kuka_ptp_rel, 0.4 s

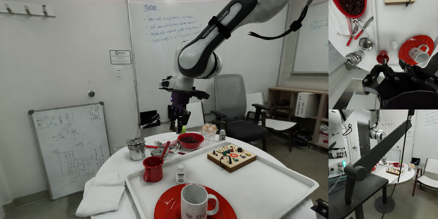R joints -17 44 32 -102 -19 142 -69, 648 168 228, 2 18 -98, -100 0 -2, 45. Camera 119 489 480, 86 -44 -26, -47 -88 -4

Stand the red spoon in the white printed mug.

PTP_REL {A1 0.85, A2 3.25, A3 -0.32, A4 4.73, A5 -0.67, A6 -1.63, A7 -1.10}
GRIP(44.9)
